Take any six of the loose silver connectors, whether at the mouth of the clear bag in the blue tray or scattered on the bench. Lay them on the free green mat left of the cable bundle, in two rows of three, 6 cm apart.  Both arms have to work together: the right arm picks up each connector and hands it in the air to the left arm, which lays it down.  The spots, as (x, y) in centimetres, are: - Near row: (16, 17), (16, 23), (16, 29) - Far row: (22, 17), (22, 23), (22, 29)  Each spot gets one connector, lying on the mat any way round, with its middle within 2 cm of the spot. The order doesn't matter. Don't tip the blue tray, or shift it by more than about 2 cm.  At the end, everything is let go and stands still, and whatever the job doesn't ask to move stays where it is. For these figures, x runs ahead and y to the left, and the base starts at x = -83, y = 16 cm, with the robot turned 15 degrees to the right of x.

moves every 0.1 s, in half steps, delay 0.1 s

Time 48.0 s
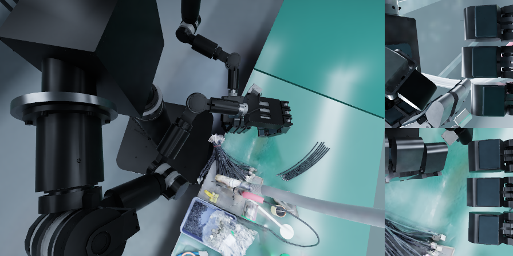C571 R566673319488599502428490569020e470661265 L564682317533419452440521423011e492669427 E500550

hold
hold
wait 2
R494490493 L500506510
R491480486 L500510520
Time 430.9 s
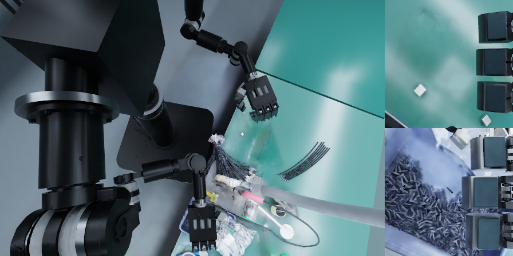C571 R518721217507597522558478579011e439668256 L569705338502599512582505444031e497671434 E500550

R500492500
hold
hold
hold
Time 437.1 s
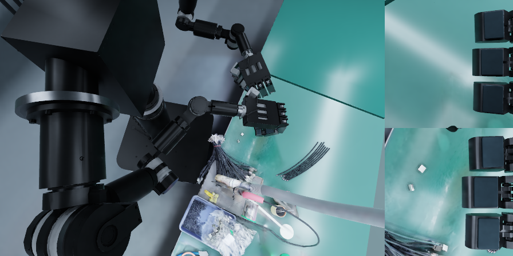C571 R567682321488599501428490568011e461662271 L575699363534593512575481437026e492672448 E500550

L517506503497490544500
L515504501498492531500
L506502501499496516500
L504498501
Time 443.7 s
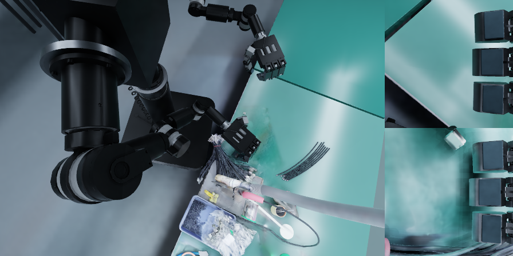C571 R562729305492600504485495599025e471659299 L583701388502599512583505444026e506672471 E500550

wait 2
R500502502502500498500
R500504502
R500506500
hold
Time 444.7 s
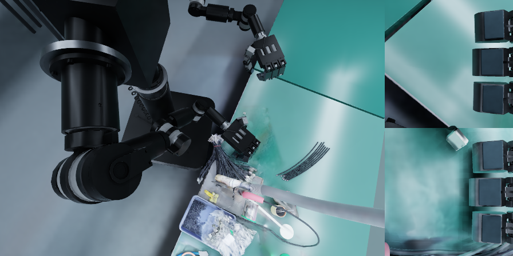C571 R562730305493600504485495599025e472658301 L583701388502599512583505444026e506672471 E500550

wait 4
R500500502
hold
hold
hold
R500498500
R500500500
hold
hold
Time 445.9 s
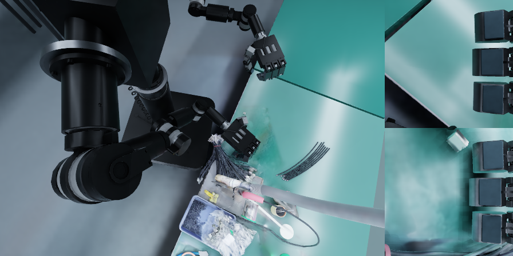C571 R562730306494600505485494599025e472658300 L583701388502599512583505444026e506672471 E500550

hold
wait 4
R497498497502500502500
R495496495
R497500497502500502493
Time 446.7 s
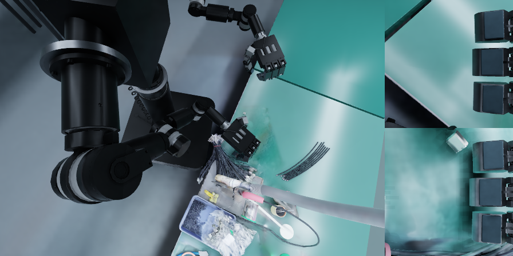C571 R562729306493600506485493599025e471659299 L583701388502599512583505444026e506672471 E500550

R500502500502500502493
hold
hold
hold
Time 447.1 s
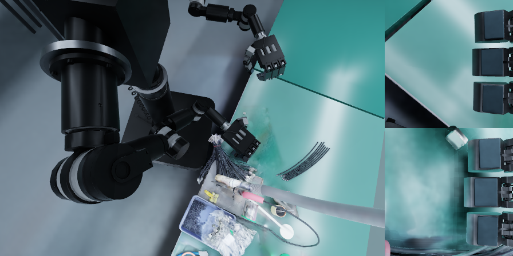C571 R562729305493599507485492599017e470660298 L583701389502599512583505444026e506672471 E500550

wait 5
R500502498
R500504500
hold
hold
hold
hold
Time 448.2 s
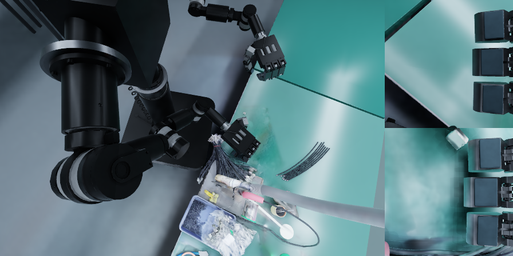C571 R562730305493599507485492599017e470660298 L583701389502599512583505444026e506672471 E500550

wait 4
R500500500500500498508
R500498500500498498508
R500498498
R498502498502500500500
R498500500504500499500
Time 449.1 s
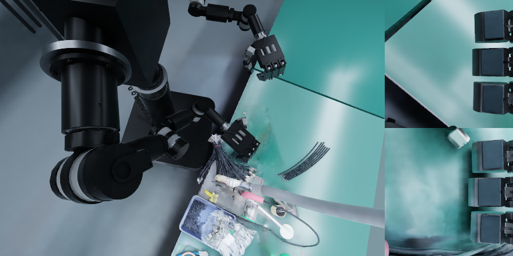C571 R562730305493600507485492599023e470660297 L583701389502599512583505444026e506672471 E500550

R498502500504500501500
hold
hold
hold
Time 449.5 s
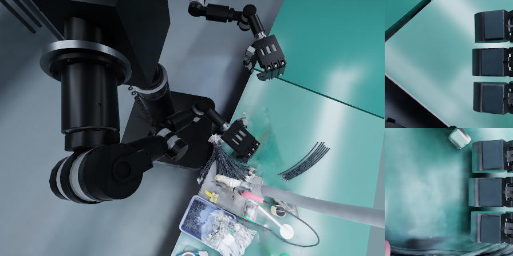C571 R562730305493599509485490598023e469661297 L583701389502599512583505444026e506672471 E500550

hold
hold
hold
hold
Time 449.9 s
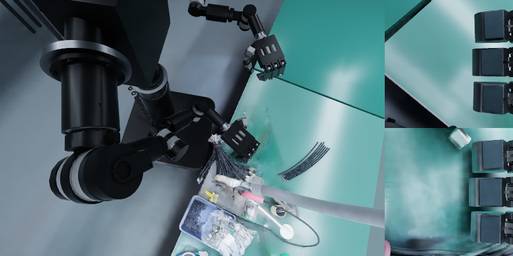C571 R562730305493599509485490598023e469661296 L583701389502599512583505444026e506672471 E500550

R499498496
R499498494502500500500
R499500496
hold
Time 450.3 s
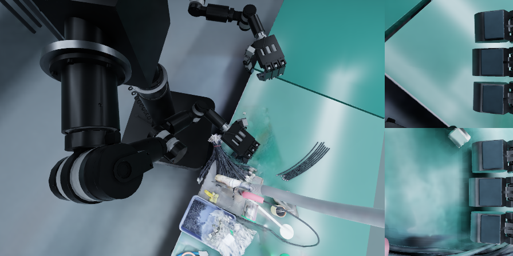C571 R561730305493599510485489598023e468662295 L583701389502599512583505444026e506672471 E500550

R500502500500500500489
R498502502502500500489
R498502502
R500504502504500501500
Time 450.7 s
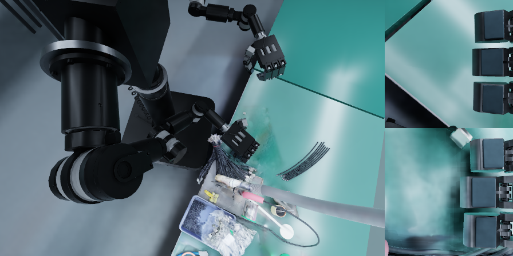C571 R561730305493599511485488598012e468662295 L583701389502599512583505444026e506672471 E500550

hold
hold
hold
hold
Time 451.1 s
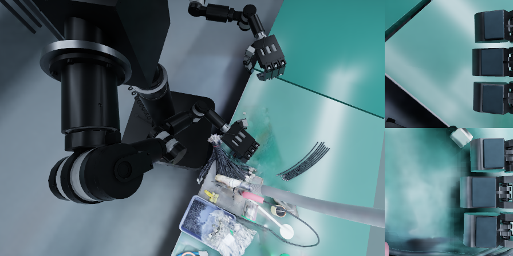C571 R561730305493599512485487598012e468662295 L583701389502599512583505444026e506671471 E500550

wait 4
R500500502499500504500
R502500502498500509500
R502500500499500506500
R504500501501500506500
R504502499
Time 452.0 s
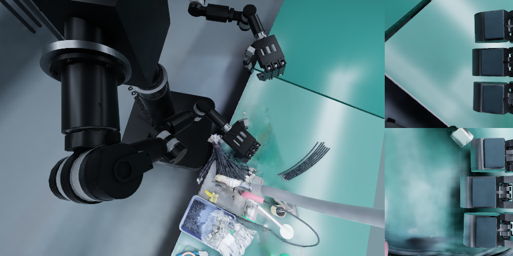C571 R561731305488599512485486598012e469662295 L583701389502599512583505444026e506671471 E500550

R502502502
R504500501
R504500501502500500500
hold
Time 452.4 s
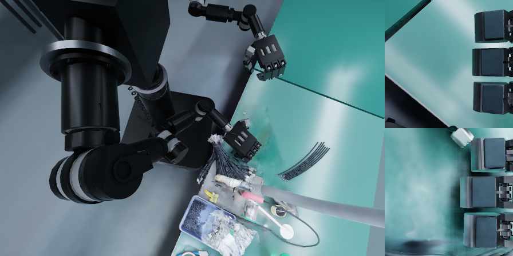C571 R562731306487598513485486598012e470661295 L583701389502599512583505444026e506671471 E500550

hold
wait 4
R500500500498502490500
R502498498496502482500
R500496498494502481500
